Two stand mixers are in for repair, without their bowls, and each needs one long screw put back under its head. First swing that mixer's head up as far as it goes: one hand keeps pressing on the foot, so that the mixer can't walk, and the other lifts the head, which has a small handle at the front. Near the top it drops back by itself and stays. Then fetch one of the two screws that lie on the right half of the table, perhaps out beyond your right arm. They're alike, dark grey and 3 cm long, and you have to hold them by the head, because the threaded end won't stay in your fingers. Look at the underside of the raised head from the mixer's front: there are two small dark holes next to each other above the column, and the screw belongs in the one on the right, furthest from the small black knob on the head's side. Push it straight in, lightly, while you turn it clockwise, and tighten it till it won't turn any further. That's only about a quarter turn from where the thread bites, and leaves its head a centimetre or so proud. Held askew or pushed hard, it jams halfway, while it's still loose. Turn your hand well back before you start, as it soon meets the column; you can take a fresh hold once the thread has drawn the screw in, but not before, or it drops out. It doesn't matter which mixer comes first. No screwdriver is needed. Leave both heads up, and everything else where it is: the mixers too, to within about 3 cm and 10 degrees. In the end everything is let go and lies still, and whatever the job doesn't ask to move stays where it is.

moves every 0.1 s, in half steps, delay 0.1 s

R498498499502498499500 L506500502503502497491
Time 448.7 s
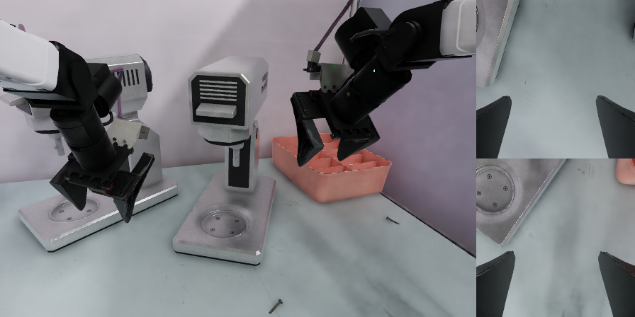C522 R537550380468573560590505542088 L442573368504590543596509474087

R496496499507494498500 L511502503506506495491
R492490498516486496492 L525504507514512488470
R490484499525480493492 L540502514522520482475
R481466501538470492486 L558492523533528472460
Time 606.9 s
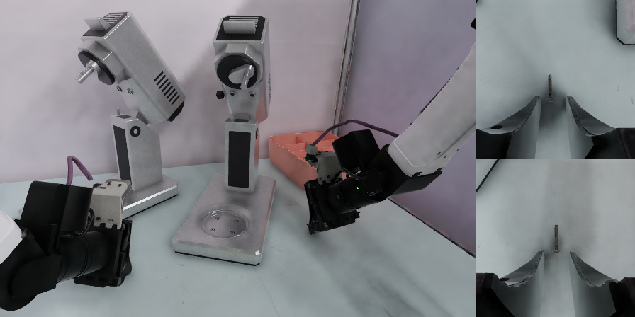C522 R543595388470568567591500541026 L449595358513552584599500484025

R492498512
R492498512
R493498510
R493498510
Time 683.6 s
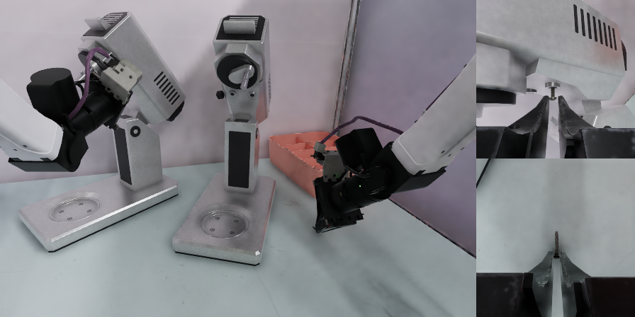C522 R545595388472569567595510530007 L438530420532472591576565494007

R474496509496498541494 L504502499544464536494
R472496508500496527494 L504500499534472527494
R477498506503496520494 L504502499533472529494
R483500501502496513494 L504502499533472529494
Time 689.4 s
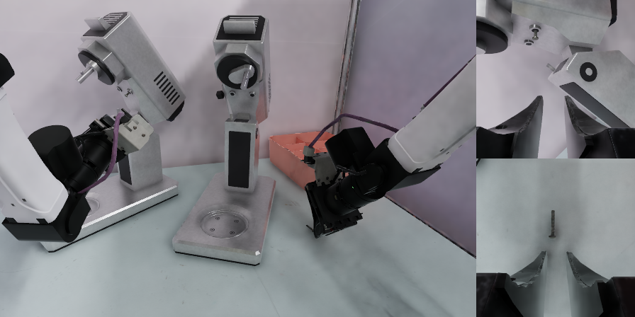C522 R544594384478572565593495536020 L436544403517466593563576516020

R488468526515498506500 L483476493
R492474521511498505500 L485478495
R494480515507500504500 L488492498
R495484509 L494516505492500500500
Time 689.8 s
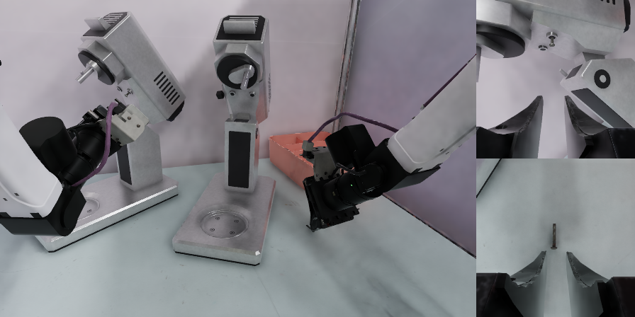C522 R543592387476568569593495537020 L434538402516463591565574519020

R496486507 L500530506489500501500
R496488505 L500530506491500502500
R496492505 L501522504494500500500
R499496504 L501516504
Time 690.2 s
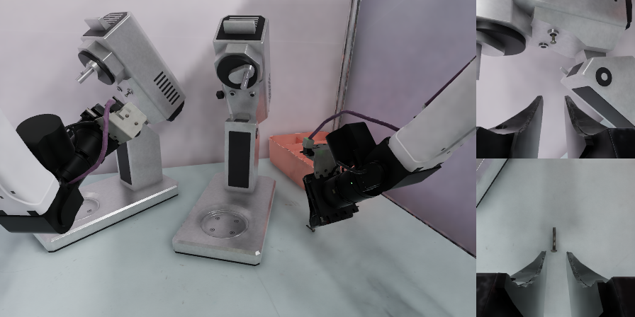C522 R542591388476567570593495537020 L433539402516465592565574517020

L501512502
L501510502
R501504496 L499508502
R501504496 L501510502
R501504496 L501508502
R501504496 L501508502
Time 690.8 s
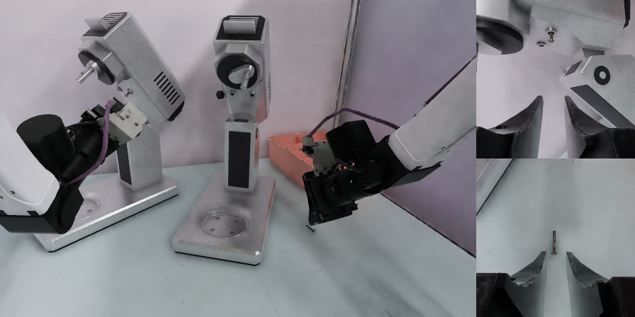C522 R542590389476566571593495537020 L433540402516466593565574516020

R501504496 L499506502
R501504496 L500500500
R501504496
R501504498 L500494500
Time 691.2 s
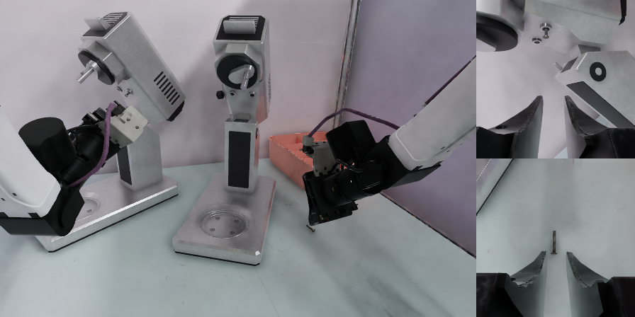C522 R542590389476566571593495537020 L433542403516467593565575515020

L500494500
L500494500
L500494500
R501504498501500498500 L500494500
R500506500 L500494500
R498510499502500494500 L500494500
R496516499502500492500 L500494500
R496522499502500492500 L500494500
R498526499503502490500 L500494500
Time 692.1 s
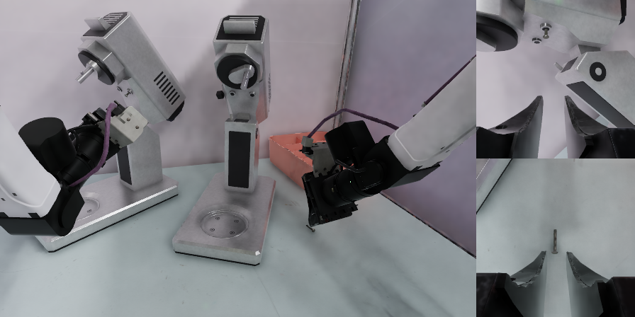C522 R542591388476567570593494537020 L433542403516467593565575515020

R502526501504502493500 L500494500
R502526501504502495500 L500496500
R504524499504502495495 L500494500
R506524495501502496495 L500496500
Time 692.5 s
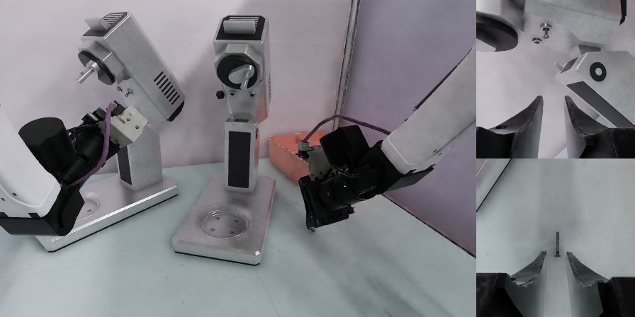C522 R541592389477567571593493537019 L433542403516467593565575515020

R507522492
R505520491
R505522489
R508522488
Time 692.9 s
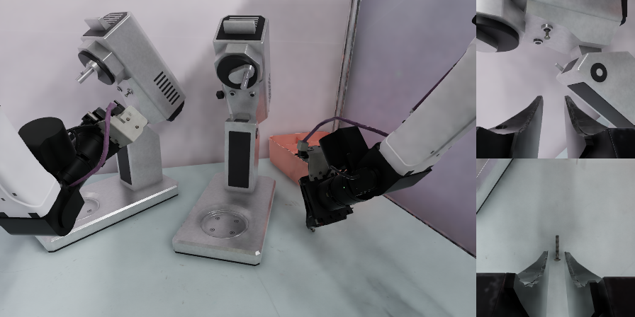C522 R541593390477566572593492536015 L433541403516467593565574516020

R508522488
R508520488
R504510495
hold
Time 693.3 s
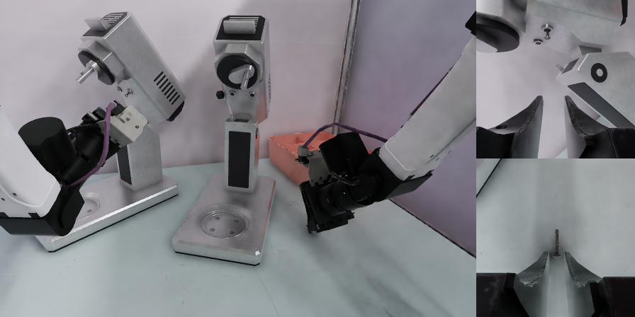C522 R542595388479567571593491536015 L433541403516467593565574516020

R501504498
R501504496
R501504496
R501504496
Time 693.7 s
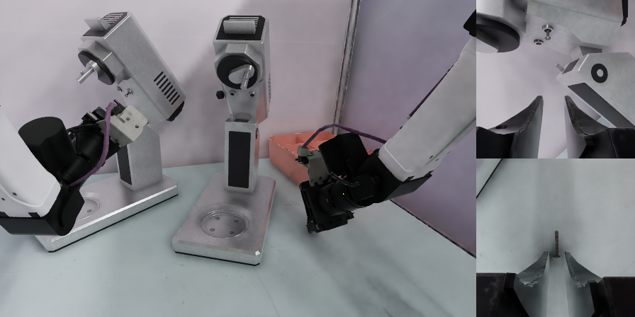C522 R542595388479566572593491535015 L433541403516466593565574516020

R501504496
R501504496
R501504496
R501504496
R501504496
R501504496
R501504496
R501504496
R501504496
R501504496
R501504496
R501504496
R501504496
R501504496498498499484
R501504496498498499484
R501502496499498498491
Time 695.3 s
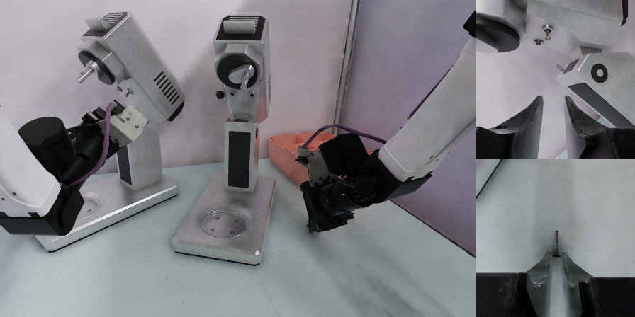C522 R542595388479566572593491536008 L433541403516466593565574516020

R501502498499500498494
R502502499501500498494
R502502499500500500494
R501488498
R501474498
R500462500
R499448502
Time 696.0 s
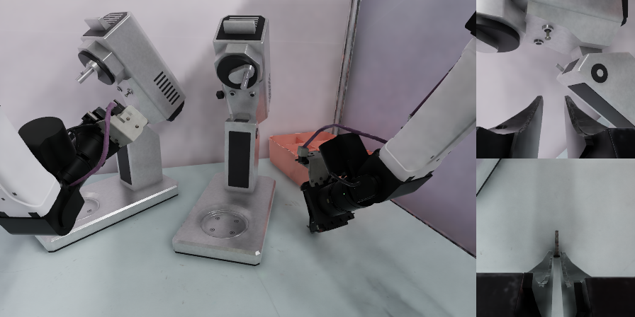C522 R542595387479567571593491536007 L433541403516466593565574516020

R495450511
R490450520509500505494
R485450531514500508494
R483450535516500509494
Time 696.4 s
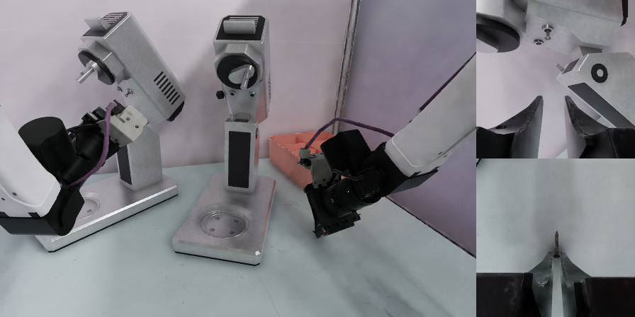C522 R544595384481572567593490536007 L433541403516466593565574516020

R483450535516500509494
R483448535516500509494
R483450535516500509494
R485458531514500508494
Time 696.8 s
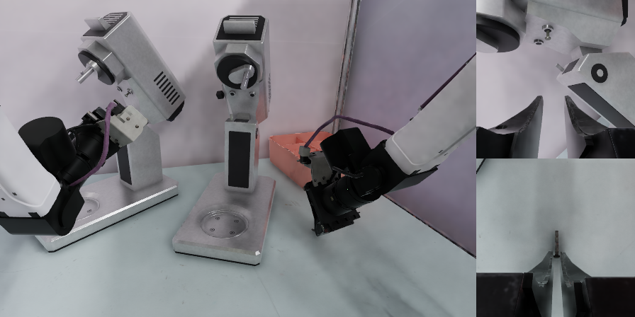C522 R543593385481570568593490536007 L433541403516466593565574516020

R490474518509500505494
R497492510
R499498504
R499498504
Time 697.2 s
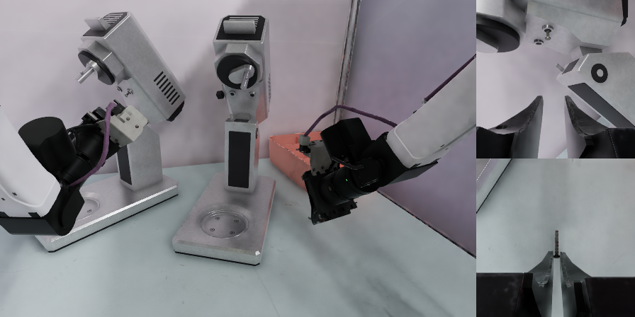C522 R542589388479567571593491536007 L433541403516466593565574516020

hold
hold
hold
hold
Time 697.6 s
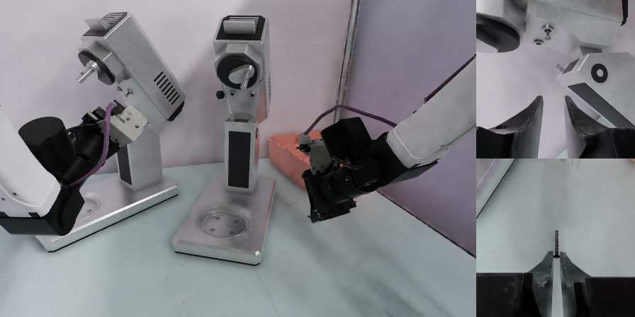C522 R542588388479566572593491536007 L433541403516466593565574516020

hold
hold
R501504498
R501504498
hold
R502504499
R501504498
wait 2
R495498503501502502494
R490492505505504504494
R476474516514508510494
R462458522522512517494
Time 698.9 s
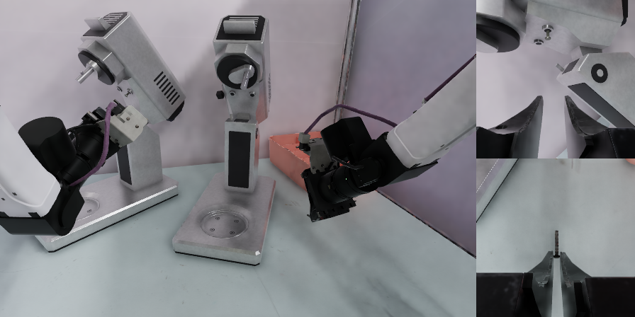C522 R541588389478565573593491535007 L433541403516466593565574516020

R449438533532516526494
R442422539538522532494
R441410545541524537494
R443404545542526540494
